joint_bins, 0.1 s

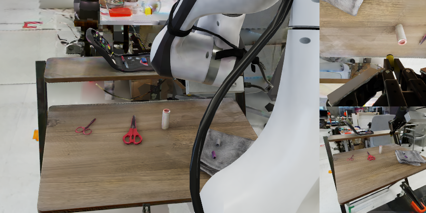R joints -7 22 9 -130 11 183 -16, 661 10 170, 51 5 -86, -10 100 1, 11. Camera -254 204 704, 83 -10 -54, -9 -99 5

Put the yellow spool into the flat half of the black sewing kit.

136 130 122 135 127 123 132 1
